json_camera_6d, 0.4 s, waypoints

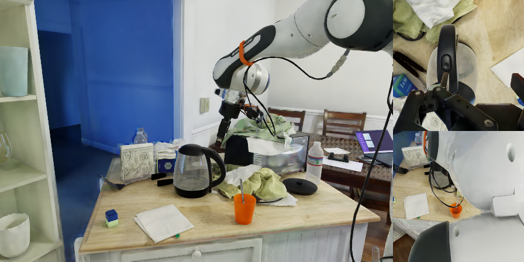R 86 49 987, -26 92 30, -22 25 -94, 88. Camera 507, 2 -97 -23
{"arm": {"position": [0.086, 0.049, 0.987], "rotation": [0.940, 0.311, -0.137, -0.219, 0.247, -0.944], "gripper": 0.088}}

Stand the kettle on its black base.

{"arm": {"position": [0.076, 0.036, 1.051], "rotation": [0.939, 0.341, -0.037, -0.120, 0.226, -0.967], "gripper": 0.088}}
